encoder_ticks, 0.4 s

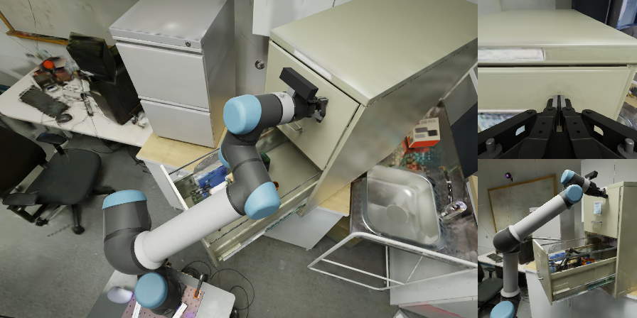R joints -231 -82 51 -129 -76 -5, 562 -391 706, 76 -56 -34, -59 -81 0, 1. Camera 20 -354 1150, 53 20 -82, 35 -94 0
-586,1117,2633,582,1187,1987,1

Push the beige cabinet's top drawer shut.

-583,1128,2622,583,1185,1989,0
